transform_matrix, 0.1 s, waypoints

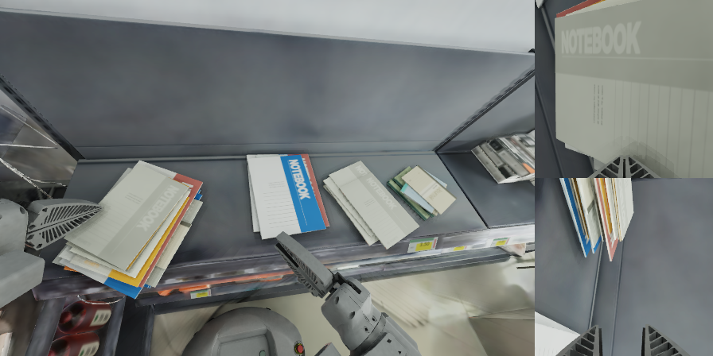R 434 -72 131, 84 50 -20, 17 9 98, 29. L 555 289 109, 62 -33 -72, -61 37 -70, 0. Base. Camera 344 27 531, 51 -19 -84, -15 -98 13
right matrix: -0.508 0.173 0.844 0.434 0.861 0.093 0.499 -0.072 0.008 0.981 -0.196 0.131; gripper: 0.029
left matrix: -0.492 -0.615 0.616 0.555 -0.870 0.368 -0.328 0.289 -0.025 -0.698 -0.716 0.109; gripper: 0.000
base: 0.000 0.000 0.000

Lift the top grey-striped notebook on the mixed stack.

right matrix: -0.567 0.149 0.810 0.444 0.824 0.112 0.556 -0.013 -0.008 0.982 -0.186 0.128; gripper: 0.030
left matrix: -0.488 -0.617 0.617 0.564 -0.872 0.361 -0.329 0.287 -0.020 -0.700 -0.714 0.106
base: -0.001 0.000 0.000
